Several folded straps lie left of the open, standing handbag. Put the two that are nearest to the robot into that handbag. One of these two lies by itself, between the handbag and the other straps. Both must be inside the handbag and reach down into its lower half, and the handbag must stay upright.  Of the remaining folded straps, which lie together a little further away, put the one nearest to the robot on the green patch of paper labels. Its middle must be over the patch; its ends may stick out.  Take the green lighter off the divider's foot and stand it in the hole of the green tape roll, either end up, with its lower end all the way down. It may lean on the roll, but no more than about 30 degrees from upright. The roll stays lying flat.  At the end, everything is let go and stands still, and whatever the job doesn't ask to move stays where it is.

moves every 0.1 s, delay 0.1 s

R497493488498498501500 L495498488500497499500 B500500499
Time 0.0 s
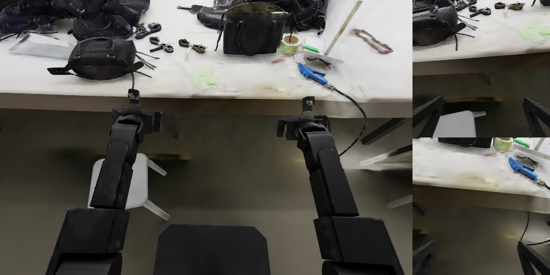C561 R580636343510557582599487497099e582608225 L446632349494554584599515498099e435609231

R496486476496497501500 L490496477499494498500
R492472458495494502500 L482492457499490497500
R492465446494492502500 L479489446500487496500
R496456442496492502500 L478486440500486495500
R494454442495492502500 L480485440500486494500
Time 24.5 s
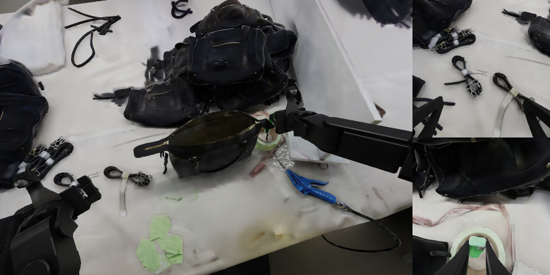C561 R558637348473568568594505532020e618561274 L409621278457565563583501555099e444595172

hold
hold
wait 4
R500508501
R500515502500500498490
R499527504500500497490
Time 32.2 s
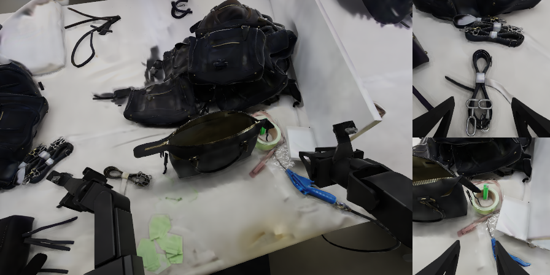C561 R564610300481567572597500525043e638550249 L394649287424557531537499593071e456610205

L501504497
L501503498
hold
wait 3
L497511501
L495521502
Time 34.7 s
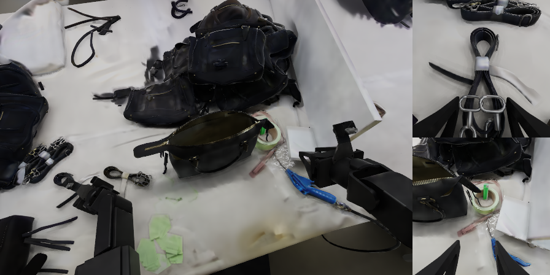C561 R564610300481567572597500525043e638550249 L391667287424557530538501593058e451611209

L500499500500500500462
L500500500500500500462
L500499500501500500462
hold
hold
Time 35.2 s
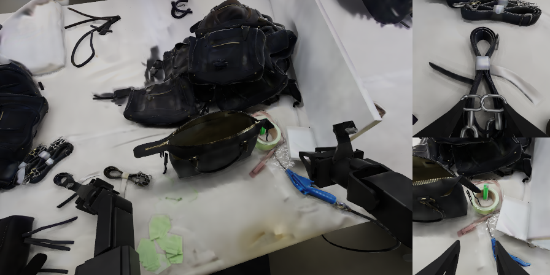C561 R564610300481567572597500525043e638550249 L391667287424558530538501593039e451611208

L500489500500501500490
L500479500500503500490
L501456503500510500490
L501442503499517500490
L500429509500522502490e455484461
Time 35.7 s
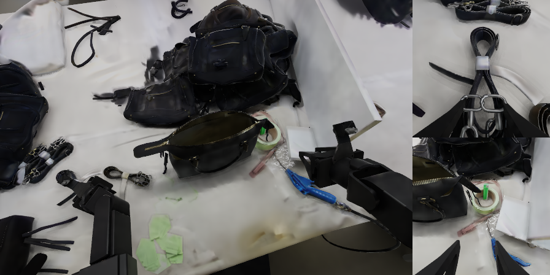C561 R564610300481567572597500525043e638550249 L394662288430563533542500591039e450610205

L501425516501525503490e447482469
L512435524499530503490
L519447523497532502490
L523455523495534502490
L525456523494534502490
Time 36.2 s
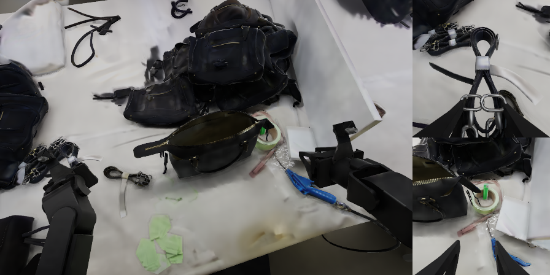C561 R564610300481567572597500525043e638550249 L401634295455569557581503559039e426601193

L529454527494534502490
L531454528495535501490
L531453530496535501490
L529451532496534503490
L530455530496534502490
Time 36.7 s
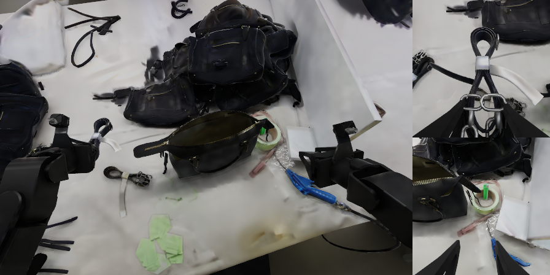C561 R564610300481567572597500525043e638550249 L418616306495579562600504502039e399588202

L531459526495534501490
L527465521495532503490
L525470520496531504490
L522479517499529508490
L519484515502528512490e481468545
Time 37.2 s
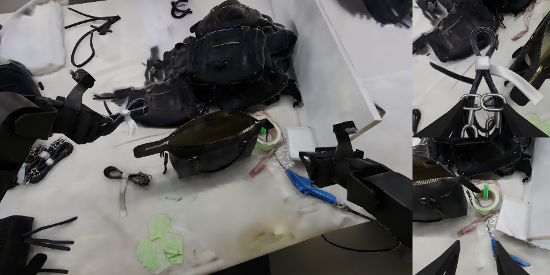C561 R564610300481567572597500525043e638550249 L437597315529583547582504443039e384576226

L520487511505527516490e484469540
L517487509509526519490
L521488508511526518490
L523489505511526517490
L526488504511526516490e501483534
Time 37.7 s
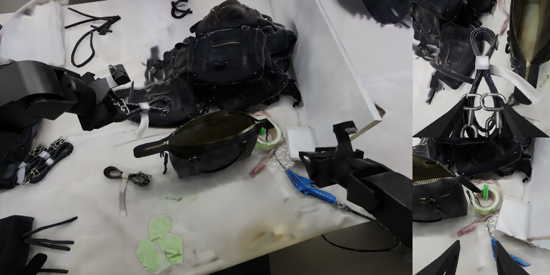C561 R564610300481567572597500525043e638550249 L449591319528585544541531414039e380566245

L529489503511528516490e503483536
L529490500511529517490
L528490501512527516490
L533491499511528515490
L532491499511528516490
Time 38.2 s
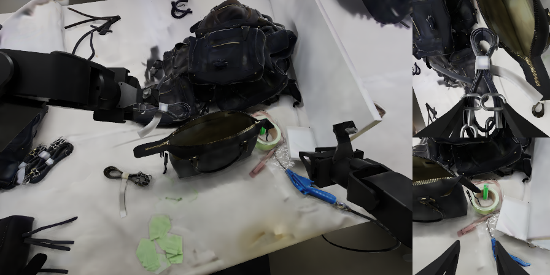C561 R564610300481567572597500525043e638550249 L462587320526584548485552416039e384561262

L530490501512528516490e516484538
L530490500512528516490e516481538
L528490499511528517490
L531492498511528515490
L526493499509522512490
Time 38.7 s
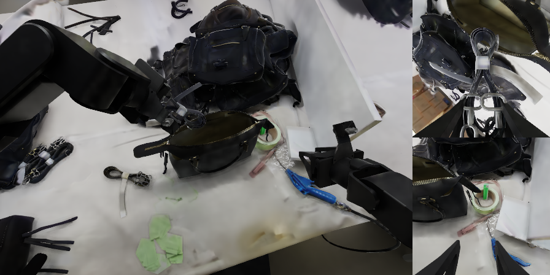C561 R564610300481567572597500525043e638550249 L474583319526582551438555444039e392556278

L519494498506516509490e512478523
L508496500504508505490e502478514
L500497500502503503490
L497501498
L497502498
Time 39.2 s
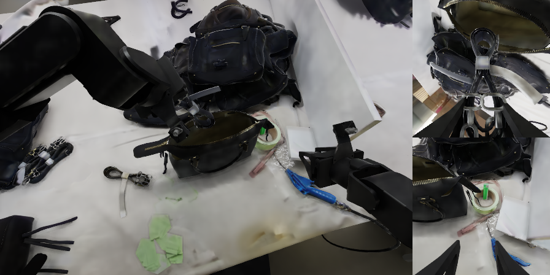C561 R564610300481567572597500525043e638550249 L483580320529579554420551468039e399551288

L497503498
L497503498
L497502499
L497501499
L497501499
hold
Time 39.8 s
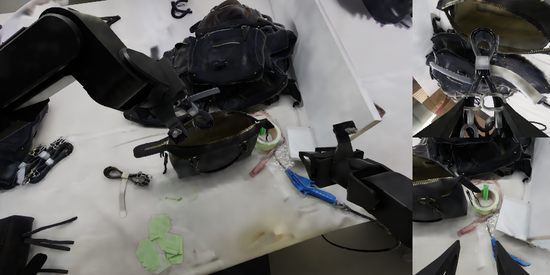C561 R564610300481567572597500525043e638550249 L483581319528580553420550468039e399550288

hold
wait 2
L503509502499500503490
L506519503498500506490
L512536505496500510490
L518546508494499512490e532495527
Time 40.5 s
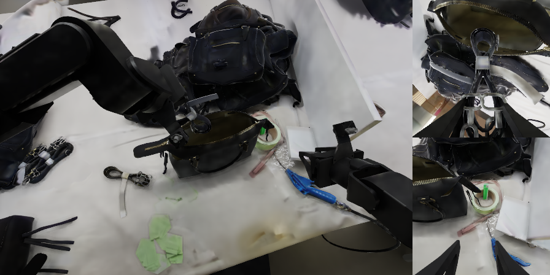C561 R564610300481567572597500525043e638550249 L483585319524582552417545468039e401551289

L519553509493499514490e538492531
L514551512494500518490
L516547515496498515490
L517548511495499514490
L513545510496499512490e542499519
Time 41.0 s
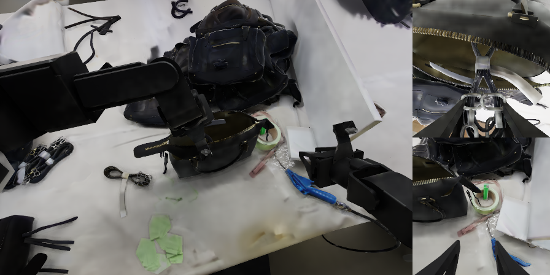C561 R564610300481567572597500525043e638550249 L491609322504590544409521465039e418552300

L511546506495498510490e538497516
L504535508499499509490
L505525512501498505490
L503521505e514499504
L502518500e511498504
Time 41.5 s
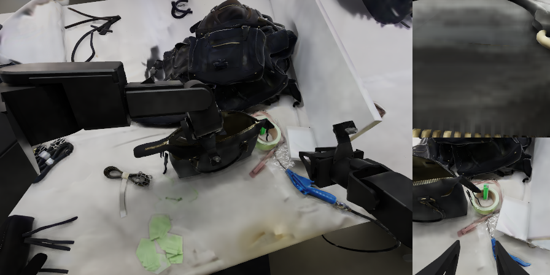C561 R564610300481567572597500525043e638550249 L494625324492591541407508464039e431554304

L500509502
L502500508
L504498507
L504497507
L504497507
L504497506
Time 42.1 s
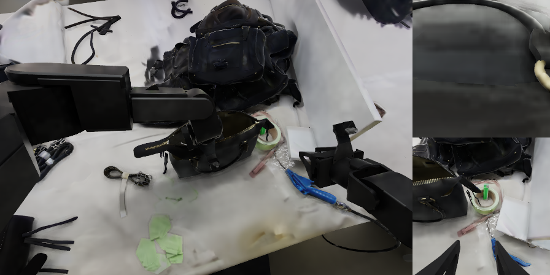C561 R564610300481567572597500525043e638550249 L494631322491592538407506464039e433554305

L503497505
L502499503
L501499502
hold
hold
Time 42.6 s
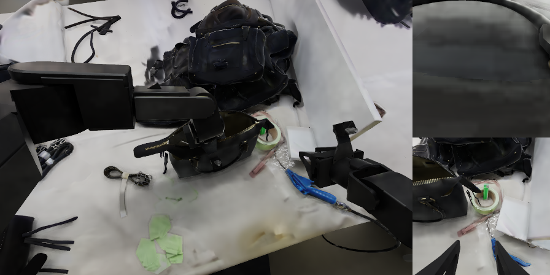C561 R564610300481567572597500525043e638550249 L495630323491592539407506463039e434554305

hold
L500500500500500499515
L500500500500500499516
L499499500500500500514
hold
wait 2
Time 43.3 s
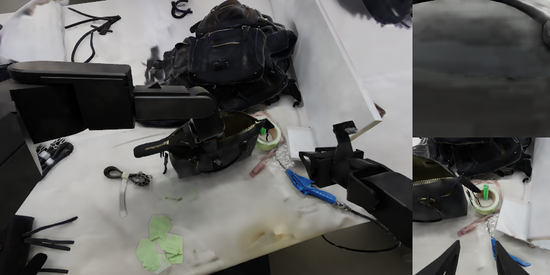C561 R564610300481567572597500525043e638550249 L495630324491591540407507463053e434553305

hold
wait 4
L500489499500500500519
L501478498500500500519
L500461499501500499511
L498450498
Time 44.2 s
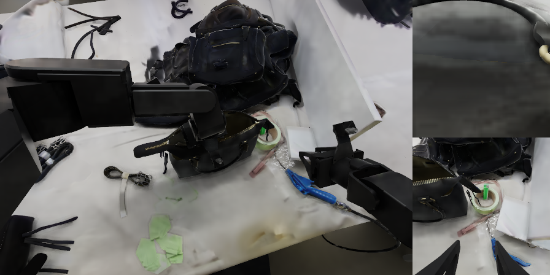C561 R564610300481567572597500525043e638550248 L495625322490592538408506462071e433551306

L485454499498497495500e476457505
L474462498493493492500e464458498
L450475497487487491500
L442487495483483487500
L437491495480480484500
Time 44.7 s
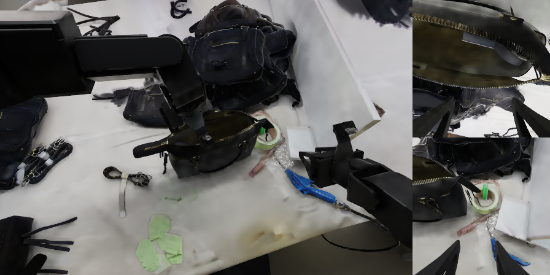C561 R564610300481567572597500525043e638550249 L484606322499597524415511449071e417535304

L436493493479480484500
L438498495480479485500e448494457
L437501499480477486500e458493460
L437506497481478487500
L440511497483477487500
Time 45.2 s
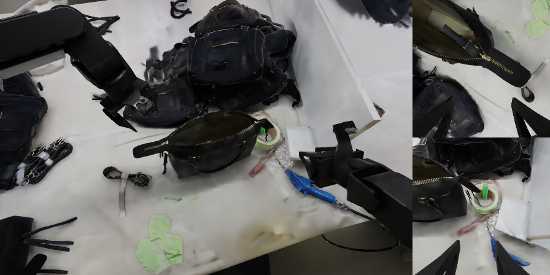C561 R564610300481567572597500525043e638550249 L459602318524597491436509424071e391532286

L441525488486479487500
L439534486491481488500e476502463
L446542477491482487500e480499466
L443552474492484492500
L453561473492484490500
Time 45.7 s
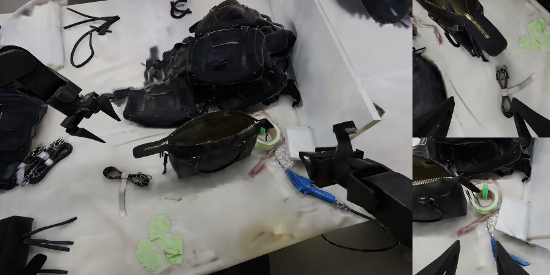C561 R564610300481567572597500525043e638550249 L431613315555582487467507406071e378535268

L453568472492485492500
L457569477493487494500
L461570481493489497500
L475561485494492498500
L483550488495494499500
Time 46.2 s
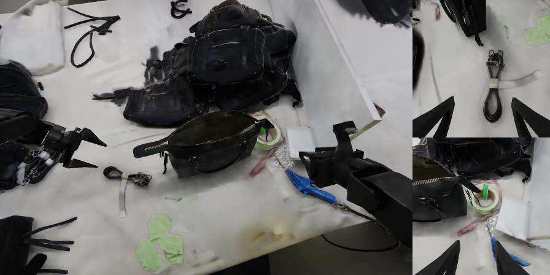C561 R564610300481567572597500525043e638550249 L414641308571570495488504401071e379545264

L488528491497497500500
L490515492497499502500
L496507492
L498506493
L499506494
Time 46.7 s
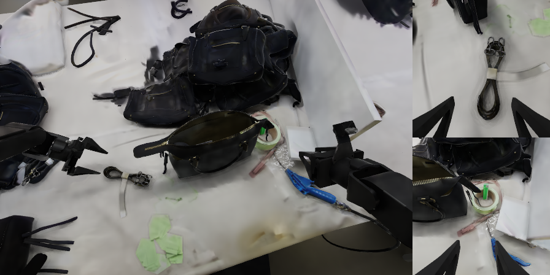C561 R564610300481567572597500525043e638550249 L410649307572569496492502400071e383552267

L499506494
L500505495
L501503496
L500502497
L500501498
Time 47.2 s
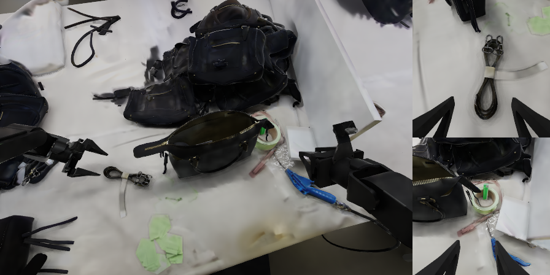C561 R564610300481567572597500525043e638550249 L410650305572570495492501400071e383553267

hold
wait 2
L501507500
L503514499
L505524498
L505530497
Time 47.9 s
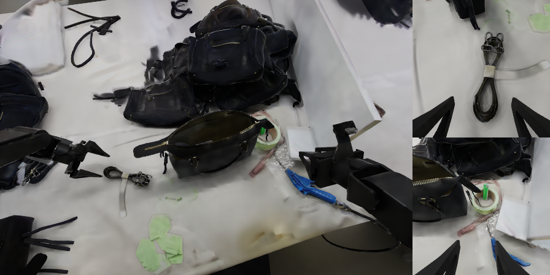C561 R564610300481567572597500525043e638550249 L411654305572569494491501400071e385556269

L502530498
L499527498
L496518500
L494513500
L495505500
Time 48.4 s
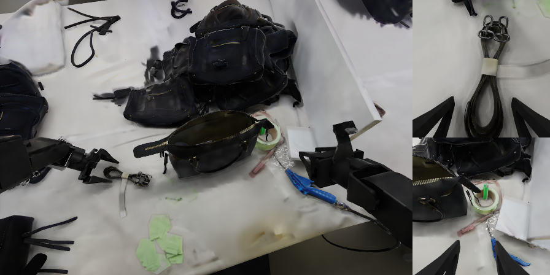C561 R564610300481567572597500525043e638550249 L414666304572569494491500400071e394566273

L496502500
L498499500
L498499501
L498499501
L498499501
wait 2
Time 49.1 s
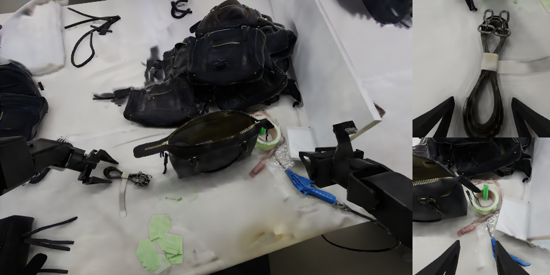C561 R564610300481567572597500525043e638550249 L413667304572570494492500400071e395567273

hold
L499499501500500500460
L499499501500500500460
L499499501501500500460
L500500501501501500461
L500499501500500500461
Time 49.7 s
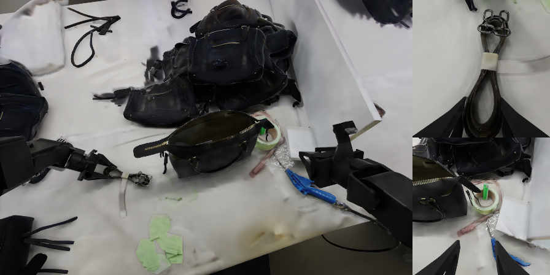C561 R564610300481567572597500525043e638550249 L412667304572569494492500400040e395566273

L500499500500500500461
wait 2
L501489500
L501480499500501501490
L503458495501503501490
L508438500503503500490
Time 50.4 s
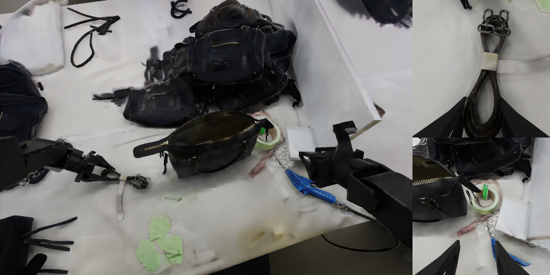C561 R564610300481567572597500525043e638550249 L411665301568573492491497400039e391562271

L518423505504507499490
L527422506504510500490
L539423511505513500490
L541425513506515502490
L542427517506515502490
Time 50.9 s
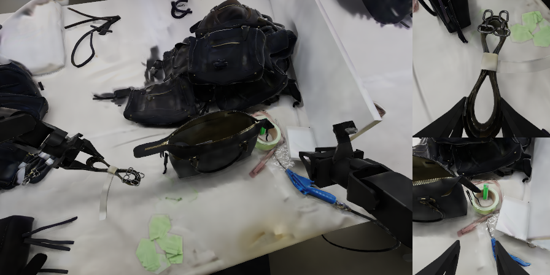C561 R564610300481567572597500525044e638550249 L417633301561578484480496402040e376541262

L543429518506515503490
L545434519506515504490
L550437520507515503490
L556446521513515503490
L554452520518514504490
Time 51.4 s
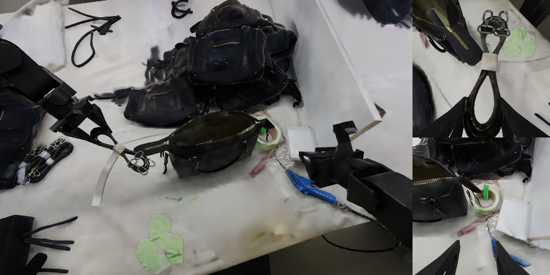C561 R564610300481567572597500525044e638550249 L436604308548585478459499409040e377531266

L551460515525512505490
L551466513531512506490
L556472503530514506490e510489517
L562473502530515506490e516495525
L564475503531515506490
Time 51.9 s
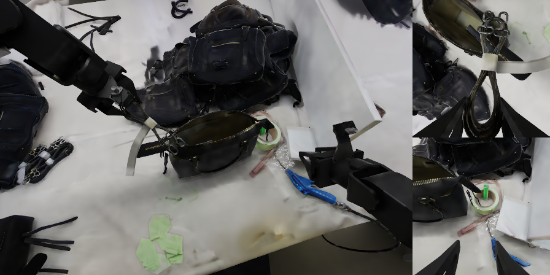C561 R564610300481567572597500525044e638550249 L459588318535592515445534424040e382527275

L565477504532514505490
L565477503531514505490
L564478503530514505490
L553481501523511504490
L541485499517509503490
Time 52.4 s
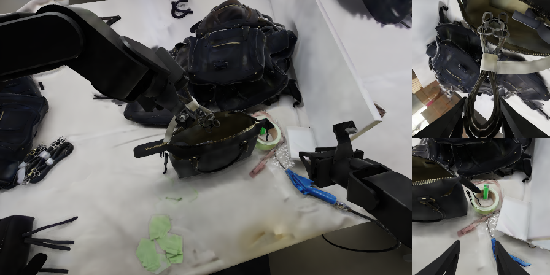C561 R564610300481567572597500525044e638550248 L486579324531576557429558461040e396531291

L521491499510505501490
L509494496503503500490
L502496496
L502496498
L502495498
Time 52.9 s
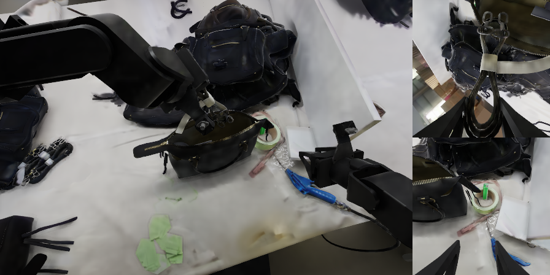C561 R564610300481567572597500525044e638550249 L494576324533570564426561472040e403532297

L502496498
L501496498
L501498499
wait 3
L505511501498500503490
L509522503497500507490
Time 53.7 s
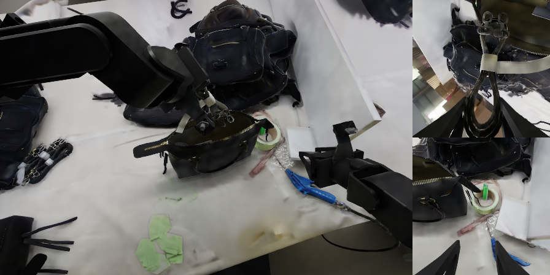C561 R564610300481567572597500525044e638550249 L494576324534569564426561473039e403532297

L518541505494500513490
L520553510492499517490
L522560511491498519490
L520562511491497519490
L518562511492497519490
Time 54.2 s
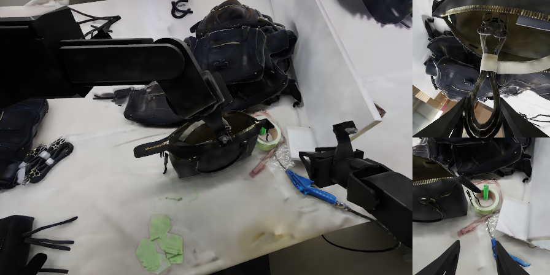C561 R564610300481567572597500525044e638550249 L503594326516580558412538472039e424536307

L517561511492497520490
L514557509493497516490
L512554508495496512490e545525500
L504547506497497509490
L501543504497497507490
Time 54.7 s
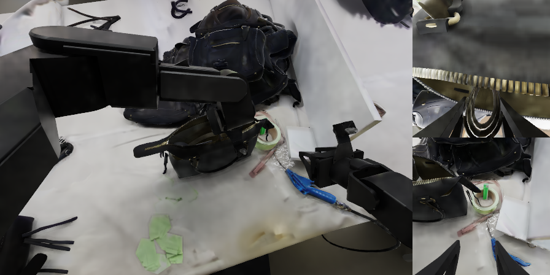C561 R564610300481567572597500525044e638550249 L512619329494586551406512469039e449544311

L498530502498498504490
L497522501499498502490
L497514499
L498510498
L499507498
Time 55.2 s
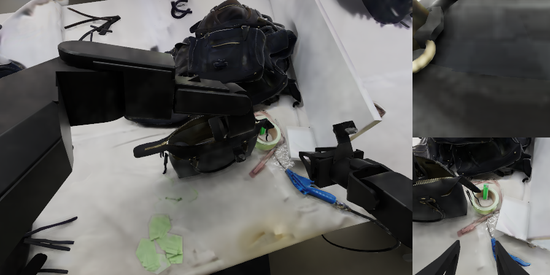C561 R564610300481567572597500525044e638550249 L512628330490586549406507468039e454549310

L500506498
L500506498
L500505499
L500502500
hold
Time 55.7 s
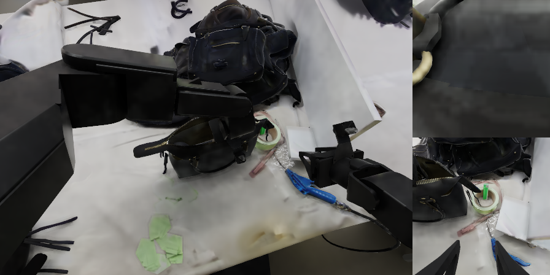C561 R564610300481567572597500525044e638550249 L512630330489587548406507467039e455550309

hold
hold
L500500499500500500515
L500500499500500500515
L500500499499500500514
hold
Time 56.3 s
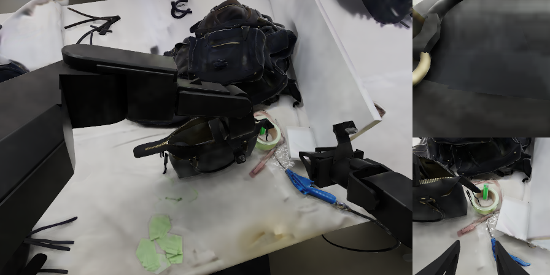C561 R564610300481567572597500525044e638550249 L512630330489587548406507467051e455550309

hold
hold
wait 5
L501489500
L501478498
L501460498
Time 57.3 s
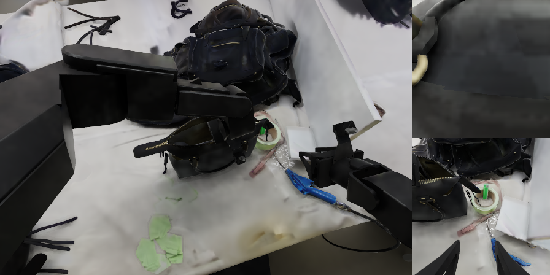C561 R564610300481567572597500525044e638550248 L511629329487587547406505466053e454549310

L501446499501500497500
L488450500500495494500
L475461498497491492500
L457476495492484487500e441477495
L450482495491479484500e429482487
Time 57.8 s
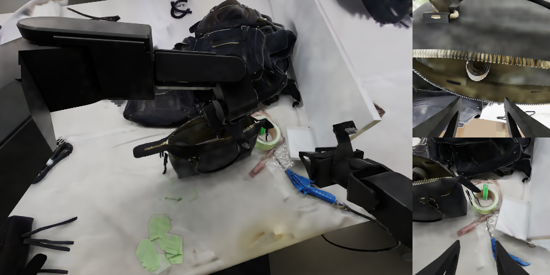C561 R564610300481567572597500525044e638550249 L509612327489590542409508458053e446541312

L439484494490477484500
L441488491489476482500
L442490488488476482500
L442493486487476482500
L442492488488476482500
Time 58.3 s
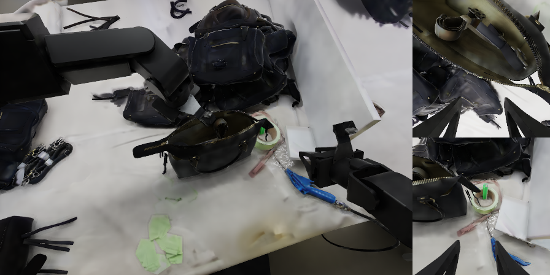C561 R564610300481567572597500525044e638550249 L480605325506598519444519420053e408535298

L440491490488475483500
L439495489488475484500
L439497491488474484500
L435502493489473486500
L430505497491474490500
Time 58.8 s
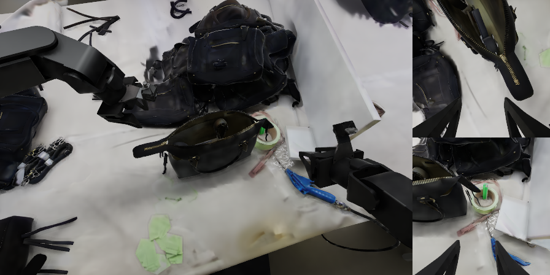C561 R564610300481567572597500525044e638550249 L457602320531595504482510402053e384533277

L428510495495476496500
L426514495499477502500e478494455
L426518492501479506500e482495458
L427520492503480507500
L428521492503481508500
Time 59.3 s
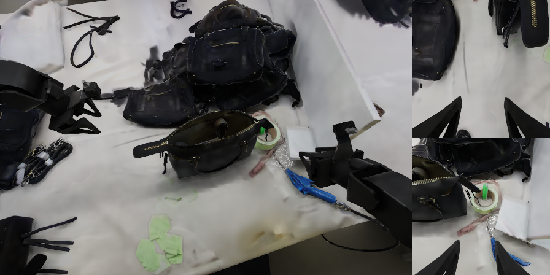C561 R564610300481567572597500525044e638550249 L421608319533593514525505403053e371529256

L427522492502482508500
L427524491501482508500
L425525490501481509500
L425527488502480509500
L425530486501479510500
